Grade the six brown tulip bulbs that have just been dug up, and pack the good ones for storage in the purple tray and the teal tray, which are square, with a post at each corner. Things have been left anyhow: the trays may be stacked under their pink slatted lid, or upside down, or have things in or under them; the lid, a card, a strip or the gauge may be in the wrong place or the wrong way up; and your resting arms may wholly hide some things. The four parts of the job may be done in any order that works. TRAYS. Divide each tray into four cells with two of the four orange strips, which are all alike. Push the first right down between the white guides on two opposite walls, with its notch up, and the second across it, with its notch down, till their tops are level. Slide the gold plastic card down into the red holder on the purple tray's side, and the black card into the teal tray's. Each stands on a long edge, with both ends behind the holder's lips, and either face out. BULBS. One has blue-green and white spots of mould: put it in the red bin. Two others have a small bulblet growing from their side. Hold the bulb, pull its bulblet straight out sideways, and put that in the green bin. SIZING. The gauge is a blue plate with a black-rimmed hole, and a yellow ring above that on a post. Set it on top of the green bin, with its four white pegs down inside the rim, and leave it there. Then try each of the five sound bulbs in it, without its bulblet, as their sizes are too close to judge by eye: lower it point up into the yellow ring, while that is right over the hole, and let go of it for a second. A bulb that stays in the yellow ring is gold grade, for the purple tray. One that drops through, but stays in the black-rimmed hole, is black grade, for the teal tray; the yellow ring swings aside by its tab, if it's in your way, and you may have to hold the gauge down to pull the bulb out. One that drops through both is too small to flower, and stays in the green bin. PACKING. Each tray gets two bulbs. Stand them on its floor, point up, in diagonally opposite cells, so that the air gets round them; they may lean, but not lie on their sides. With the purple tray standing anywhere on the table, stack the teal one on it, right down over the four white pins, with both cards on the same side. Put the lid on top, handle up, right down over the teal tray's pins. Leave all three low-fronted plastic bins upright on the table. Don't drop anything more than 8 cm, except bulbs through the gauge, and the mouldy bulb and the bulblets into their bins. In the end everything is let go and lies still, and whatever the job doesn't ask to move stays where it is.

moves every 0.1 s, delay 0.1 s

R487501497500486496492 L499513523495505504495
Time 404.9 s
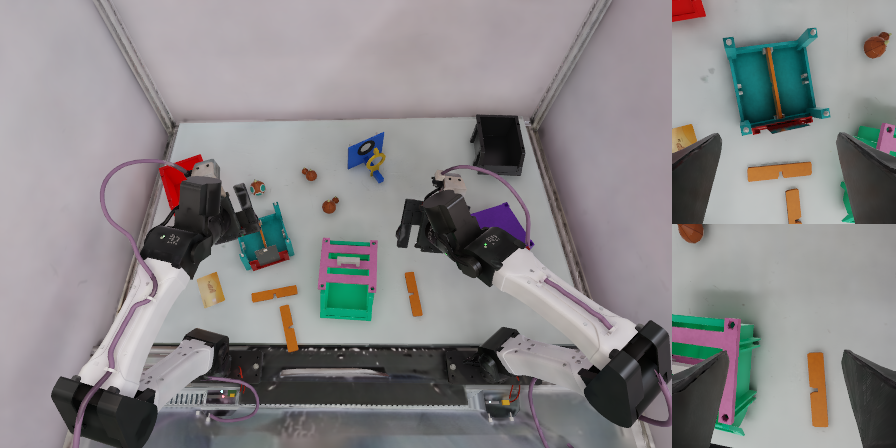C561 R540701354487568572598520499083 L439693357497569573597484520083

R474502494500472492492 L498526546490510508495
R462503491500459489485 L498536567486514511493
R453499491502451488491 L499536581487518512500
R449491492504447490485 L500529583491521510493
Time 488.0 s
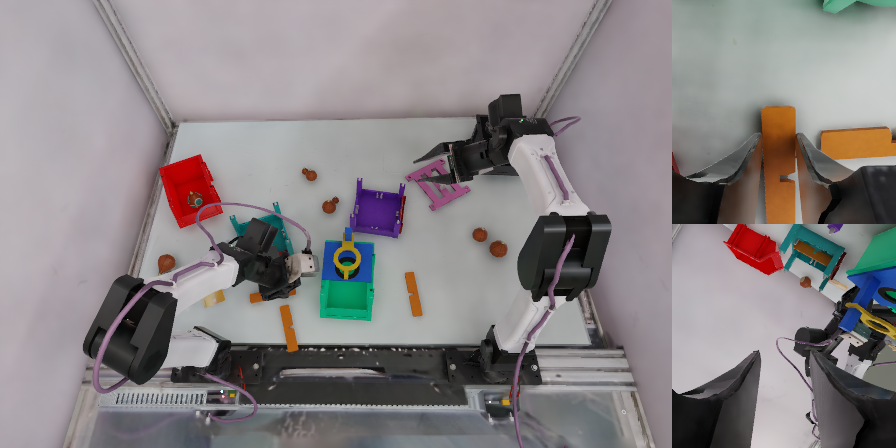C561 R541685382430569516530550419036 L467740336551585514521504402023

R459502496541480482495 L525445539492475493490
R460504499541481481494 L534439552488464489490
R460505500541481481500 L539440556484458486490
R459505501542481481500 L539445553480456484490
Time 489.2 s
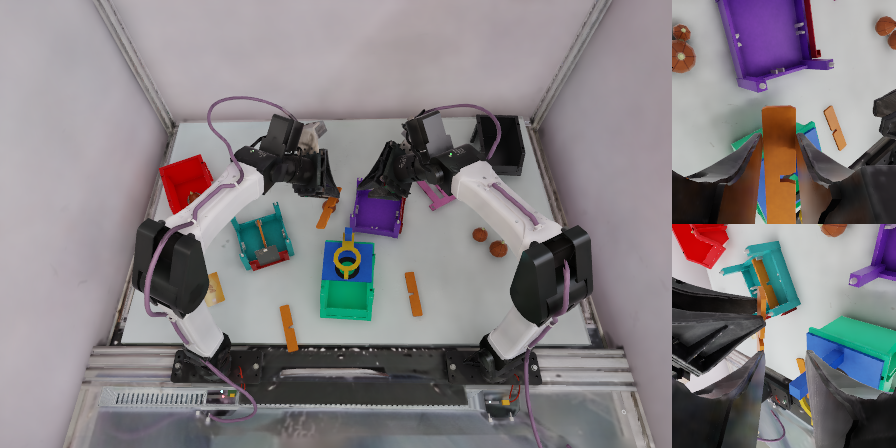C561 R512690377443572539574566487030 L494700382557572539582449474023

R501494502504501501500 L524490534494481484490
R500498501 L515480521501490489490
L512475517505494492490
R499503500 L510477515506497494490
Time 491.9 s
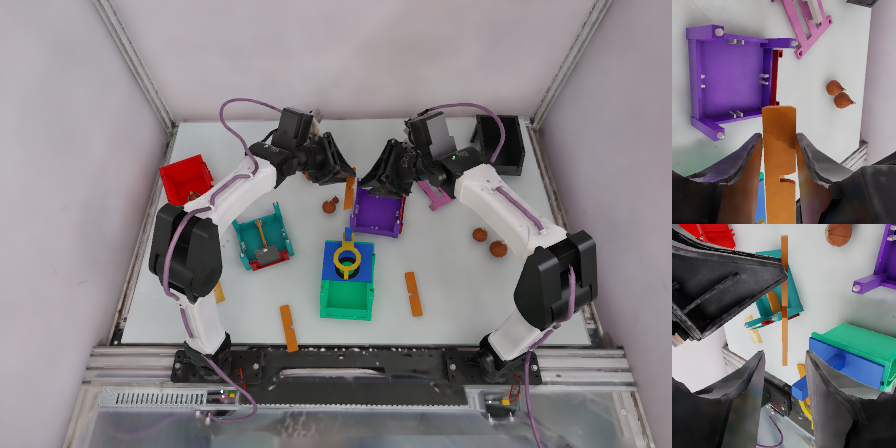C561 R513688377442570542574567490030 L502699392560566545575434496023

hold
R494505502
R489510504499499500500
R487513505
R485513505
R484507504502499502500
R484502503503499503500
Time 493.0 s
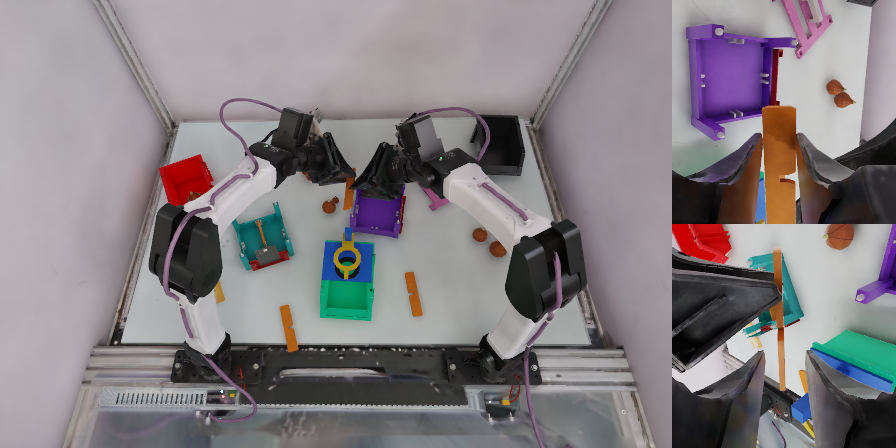C561 R508693379442571541573567487030 L502699392560566545575434496023

R489508499
R492506499
R494505499
R495504499
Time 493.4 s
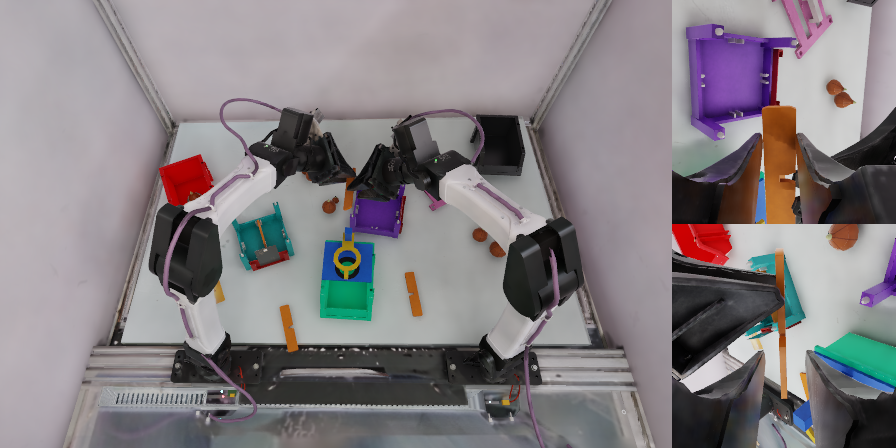C561 R507695379442571541573567488030 L502699392560566545575434496023

R495504498
R495504498
R496504498
R497501499
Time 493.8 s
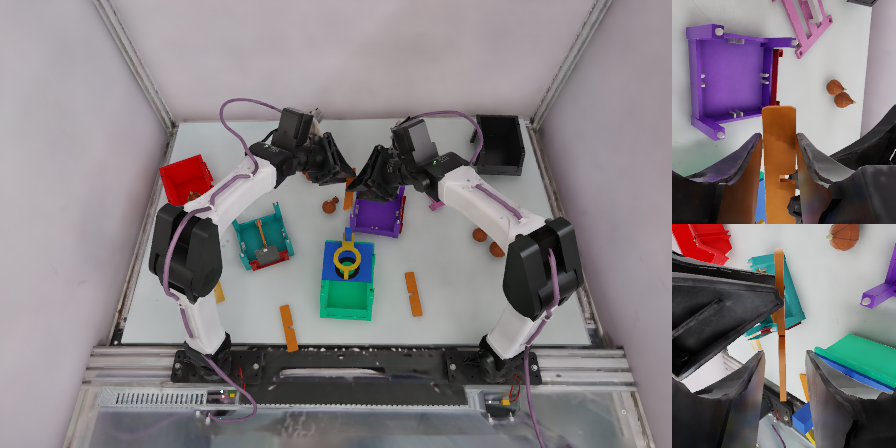C561 R506696379442570541573567488030 L502699392560566545575434496023

hold
hold
hold
hold
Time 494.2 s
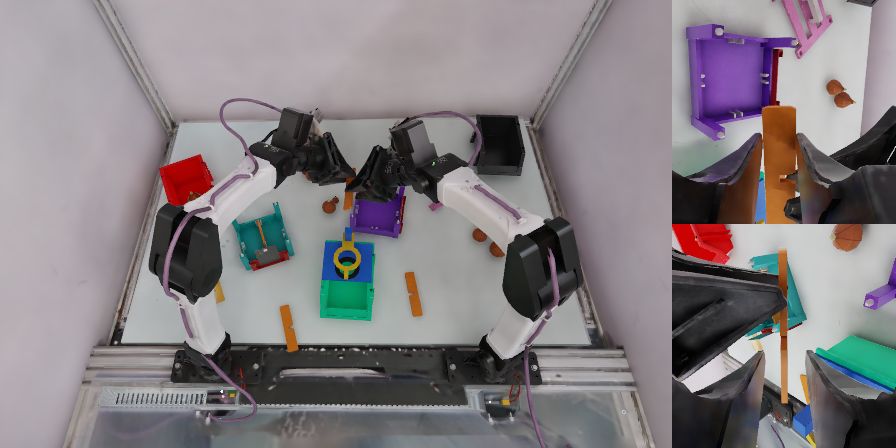C561 R505696379441570541573568489030 L502699392560566545575434496023

hold
R501501499499500499471
R501501499499500500471
R501501499499500500481
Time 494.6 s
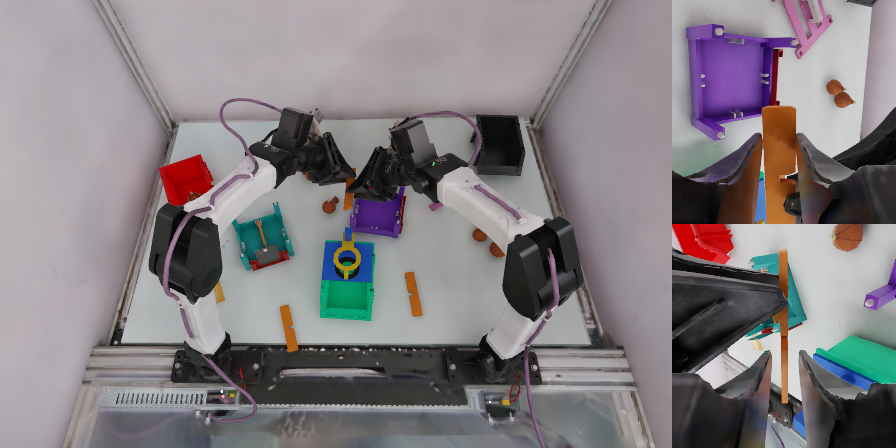C561 R505696379441570541573568489020 L502699392560566545575434496023

hold
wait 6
L501500500501500500517
L501500500501500500517
L492492499501500500516
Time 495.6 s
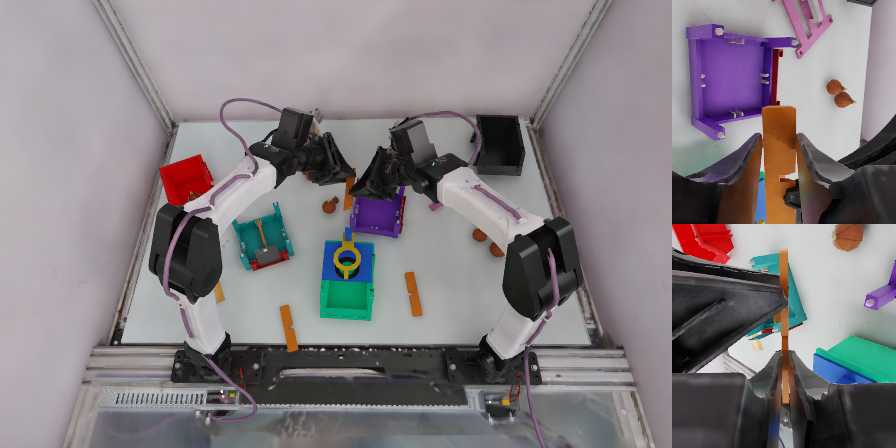C561 R505696379441570541573568489004 L502699392560566545575434496030

L483483498
L468478494501498500500
R500499502 L453473491501496500500
R506504505506488494497 L436479485502492500500
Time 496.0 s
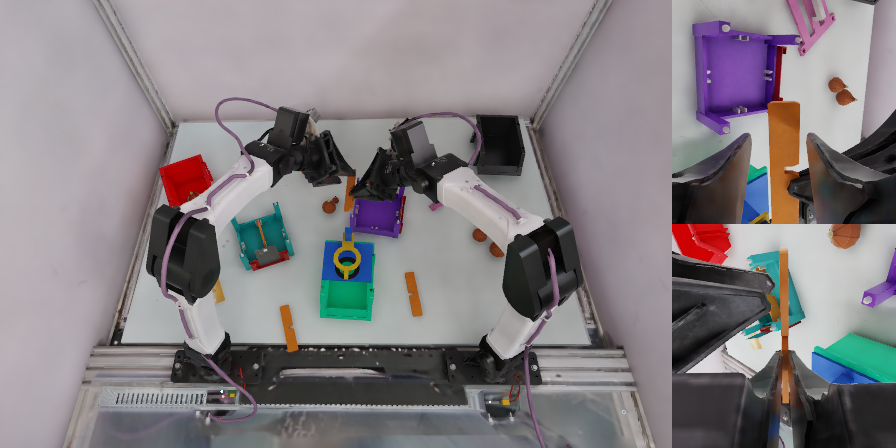C561 R506696379442570540573567488004 L498697392560566546575434497039

R511510508511475487497 L427494478500490500500
R515513511516463482497 L425517473498488505500
R518510512520456481497 L428530475497487510500
R520508508522451480497 L436543478495487521500
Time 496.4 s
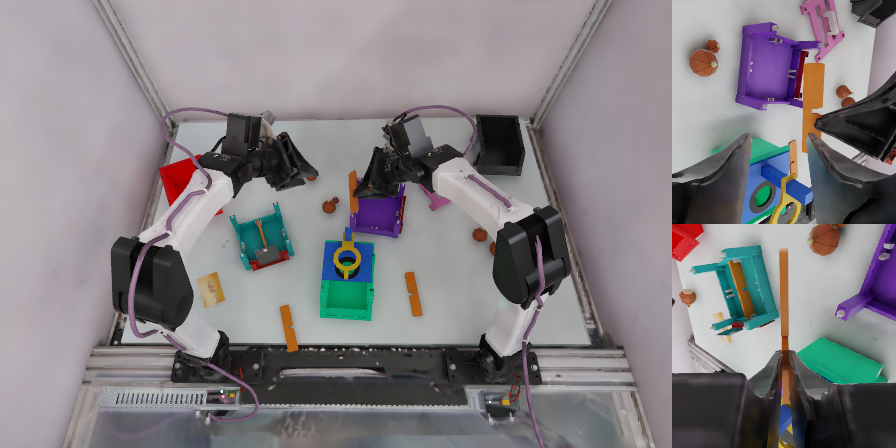C561 R508701382444575534581558505004 L476694386553566554576435505039

R520509504522449480497 L440552482494486531500
R520511503521448479497 L442561484493484540491
R521514502520448479497 L440569483491483546491
R522517502519448479497 L437571481490482550490
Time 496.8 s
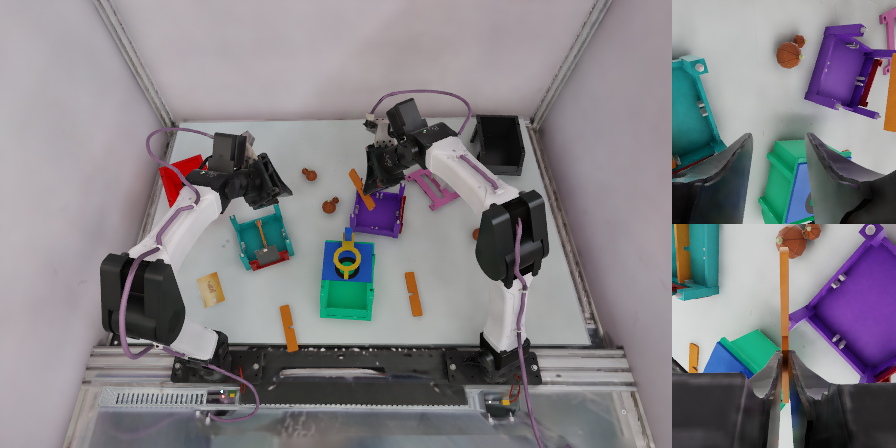C561 R512706385447581525579536549004 L460707381529578556588455518034

R524519503519449479497 L437569481490482552500
R524522505519452480497 L449551487492486541500
R524523507518455480497 L461535491494489528500
R520526508517461483496 L474515496497493517500
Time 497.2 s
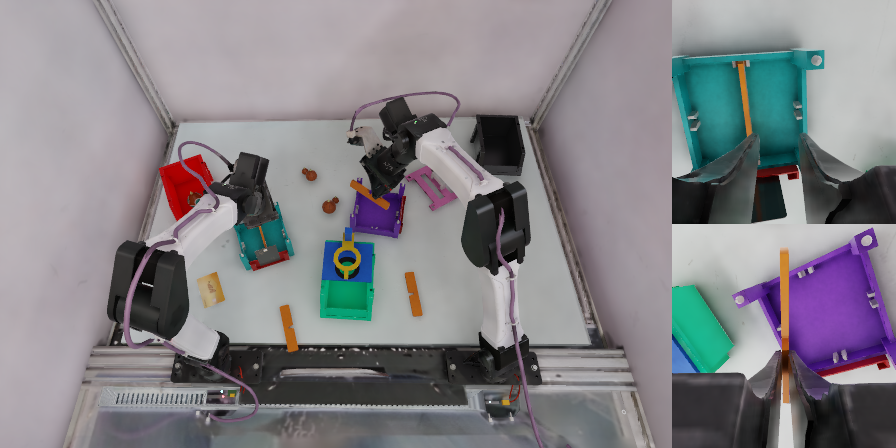C561 R518714386454587516554514583004 L448723376490586549595493531027

R517528510515465485496 L483507497499496511500
R512533508512474490496 L487507496498497508500
R507542506509480493496 L490507496498498507500
R503533505506487496496 L492508495498498505500
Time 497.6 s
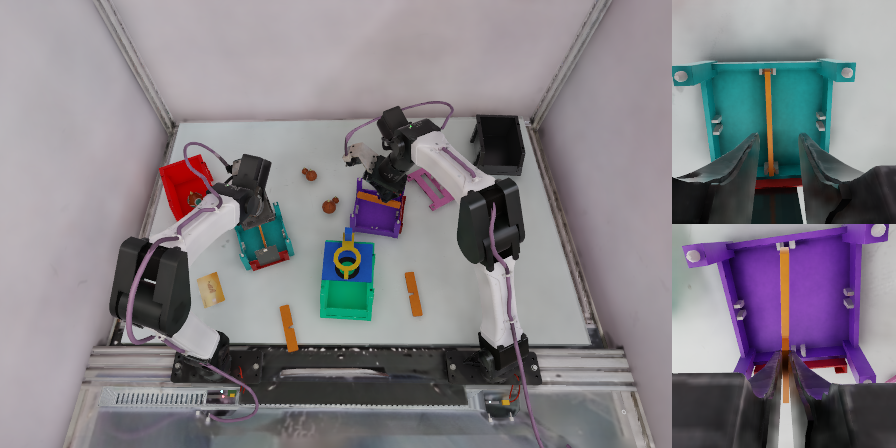C561 R524724387462592513529498596004 L444723376481585549594500535027

R498518507505491498496 L495508495497499504500
R495502509506494500496 L497507495497500502500
R496500508505495500496 L499504497
R496500508505495500497
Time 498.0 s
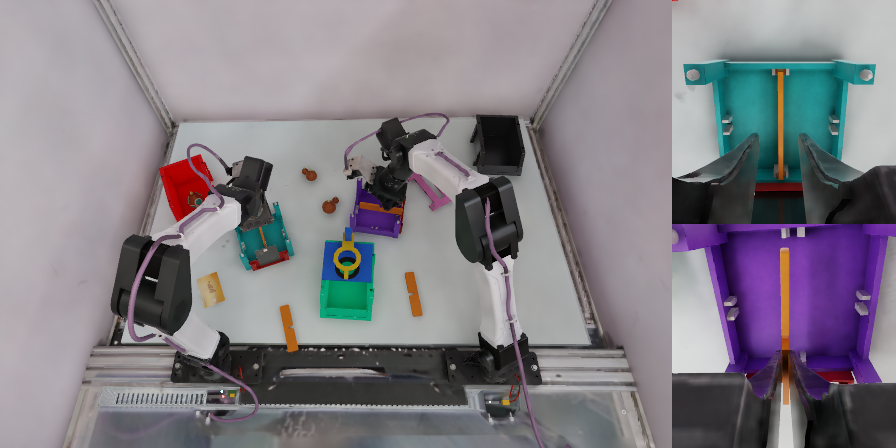C561 R525730386464593511524497597004 L442725375477585548593505536027

R496501508505495500497
R496501508505496500497
R496500507504497501496
R497501503
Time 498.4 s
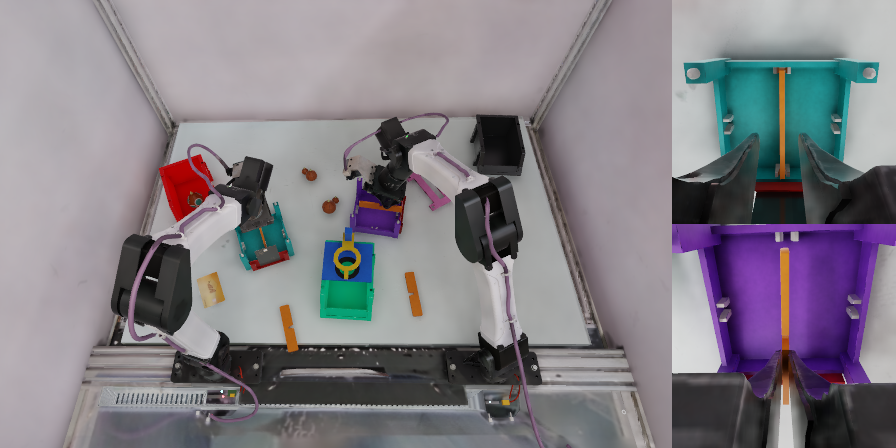C561 R525730388464592513521494598004 L442725375477585547593505536027

R498501498
R499500495
R499498495
R499498495
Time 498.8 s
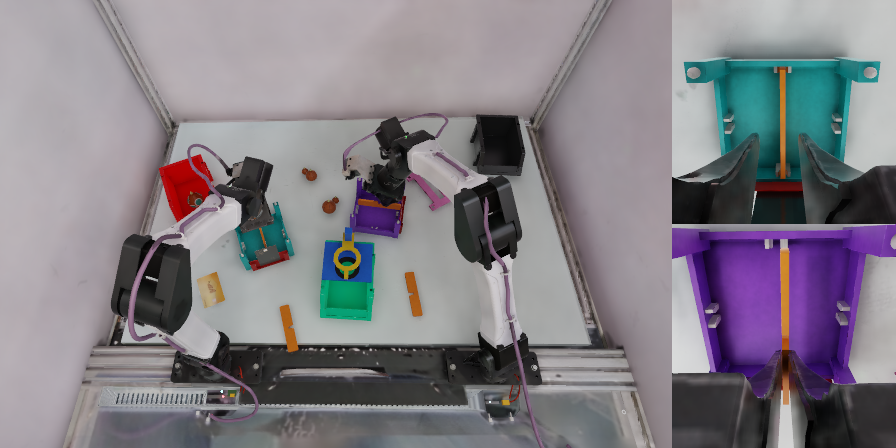C561 R524731389463592515519491598004 L442725374477585547593506535027

R499499495
R500499495
R500498496
R500498496
R500498497
R499498499
R499498499
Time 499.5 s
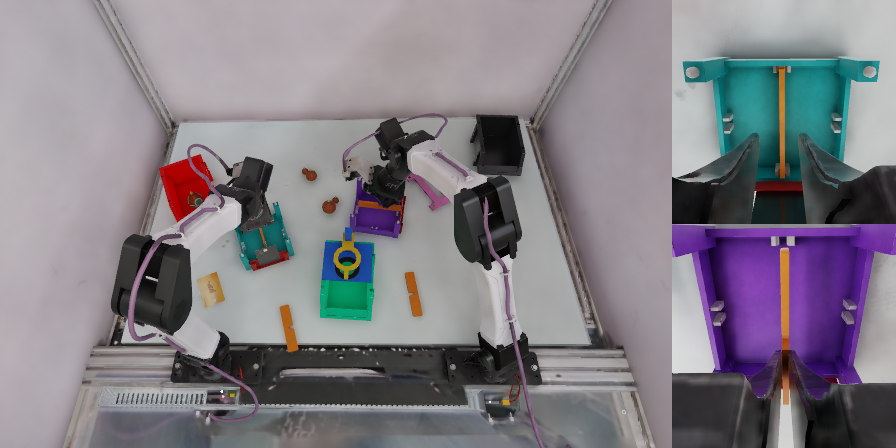C561 R524731389464592514519492598004 L442726374477585547593505535027

R499498500
R499498500
R499498501
hold
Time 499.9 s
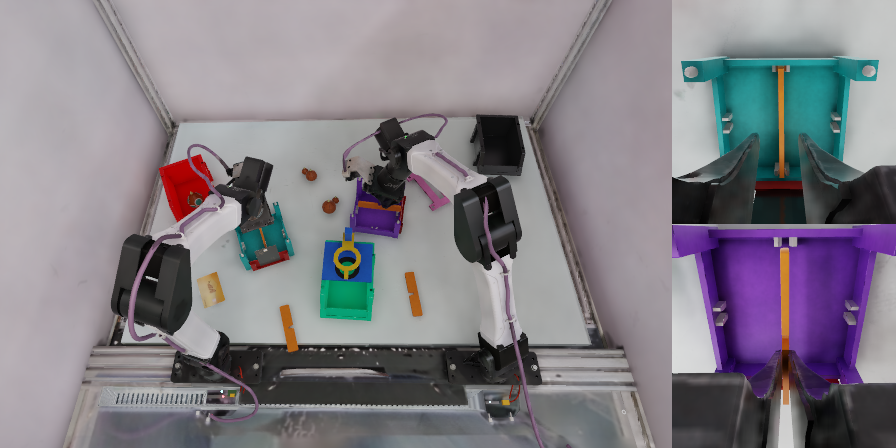C561 R524731388463592514519493598004 L442726374478585547593505535027

R500498501
R498500501
R496501501500500502496
R496504502
R496506502
R497508502
R498510503
